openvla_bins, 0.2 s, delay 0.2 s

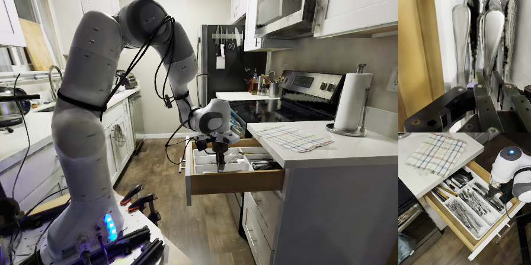R 98 187 918, 3 94 35, -1 -35 94, 15. Camera 361, -1 -94 -34

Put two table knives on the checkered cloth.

127 110 121 128 128 128 0
